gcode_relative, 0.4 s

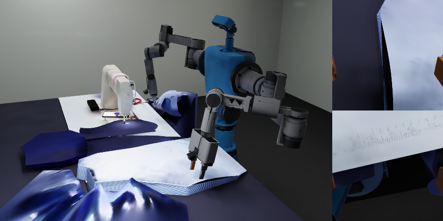R 279 -347 105, -13 0 -99, -24 -97 3, 68. L 382 483 92, 20 0 -98, 7 -100 2, 68. Camera 944 1677 822, -32 -88 -34, -94 34 0

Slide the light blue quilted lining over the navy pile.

T1 G91 G1 X0.0 Y0.0 Z0.0 A0.0 B0.0 C0.0 S67.8
T2 G91 G1 X0.9 Y-0.1 Z-9.6 A0.2 B2.4 C0.1 S39.9
